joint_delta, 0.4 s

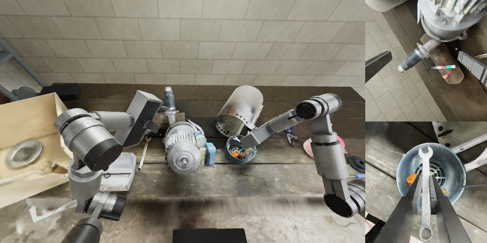R joints 157 -108 -97 -58 3 112 -11, 504 -89 128, 21 13 -97, 52 -86 0, 10. L joints -131 -80 111 -125 -31 113 86, 522 282 276, 58 -33 -74, -55 52 -66, 92. Camera 204 208 701, 59 -2 -81, -1 -100 2

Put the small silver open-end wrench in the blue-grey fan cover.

R510500522518478504490490 L500500500500500500500499
